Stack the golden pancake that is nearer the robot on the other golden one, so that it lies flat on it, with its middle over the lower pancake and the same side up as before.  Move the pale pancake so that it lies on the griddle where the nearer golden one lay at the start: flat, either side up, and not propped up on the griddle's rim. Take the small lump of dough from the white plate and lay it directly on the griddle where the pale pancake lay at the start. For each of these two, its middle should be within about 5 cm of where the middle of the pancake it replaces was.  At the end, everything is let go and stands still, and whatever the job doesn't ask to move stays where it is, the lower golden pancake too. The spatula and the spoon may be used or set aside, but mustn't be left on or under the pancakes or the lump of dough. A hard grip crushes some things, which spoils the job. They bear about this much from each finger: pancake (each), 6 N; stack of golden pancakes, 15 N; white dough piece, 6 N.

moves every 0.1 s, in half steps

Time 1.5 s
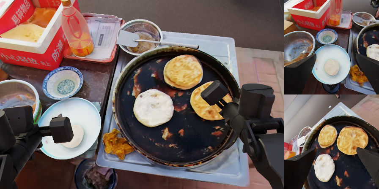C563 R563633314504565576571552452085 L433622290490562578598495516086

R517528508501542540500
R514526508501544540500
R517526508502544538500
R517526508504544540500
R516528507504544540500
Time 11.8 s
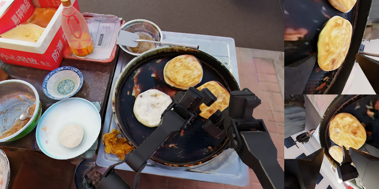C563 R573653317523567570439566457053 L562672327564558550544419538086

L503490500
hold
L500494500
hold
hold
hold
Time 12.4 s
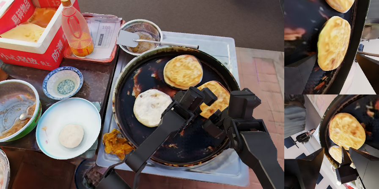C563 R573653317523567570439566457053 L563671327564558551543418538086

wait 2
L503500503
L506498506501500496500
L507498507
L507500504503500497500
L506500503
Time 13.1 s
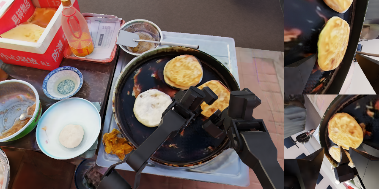C563 R573653317523567570439566457053 L564671329565555552541417537086

hold
hold
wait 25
L504500501500500497500
L506498503503500494500
L507498504504500496500
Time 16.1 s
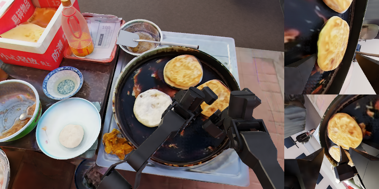C563 R573653317523567570439566457053 L564671329566554553540416536086

L509496506504500496500
L506494503
L501496501
hold
hold
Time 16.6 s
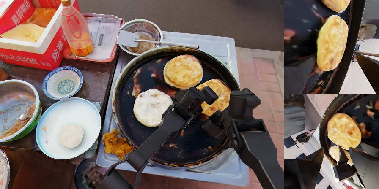C563 R573653317523567570439566457053 L565671330567552553538415535086

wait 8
L501488499
L503476500
L503468500
L497476503
L500476503501500499500
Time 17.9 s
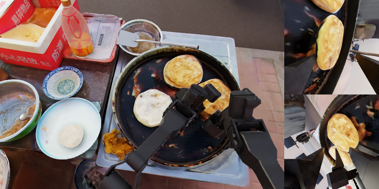C563 R573653317523567570439566457053 L566666330567552553538414535086

L501470501504500496500
L501466501504500493500
L501470501503500494500
L500476503
L503474503504500496500
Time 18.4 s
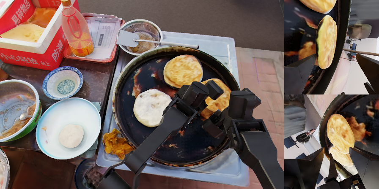C563 R573653317523567570439566457053 L566659330569548554535412533086

L504470504507500493500
L504470504506500491500
L504468504506500491500
L504474504504500493500
L504474504504500493500
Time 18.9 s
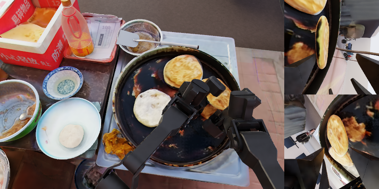C563 R573653317523567570439566457053 L567652331572541556529409529086

L507470504507500490500
L509468506508500489500
L509468506508500489500
L506474506507500490500
L504486501506500494500
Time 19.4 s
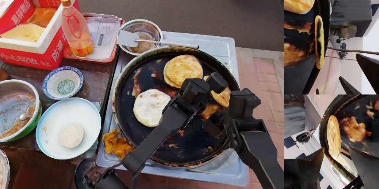C563 R573653317523567570439566457053 L568646332575531559521405523086

hold
hold
hold
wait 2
R503508508
R506516517501498501500
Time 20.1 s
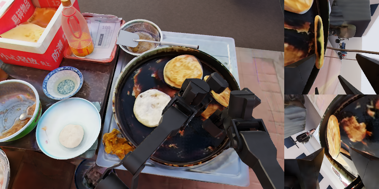C563 R573654318523567570439566457053 L569645332575530559521405522086

R507520521
R509522520501498501500
R506518520
R506518517500496500500
R505516515
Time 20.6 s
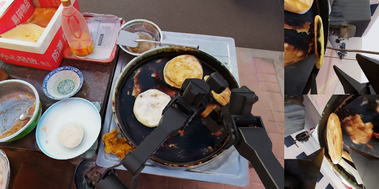C563 R575659323521567571439566456053 L569645332575530559521405522086

R504514513499498501495
R503512511500498503495
R504510513
R504510510
R504510510
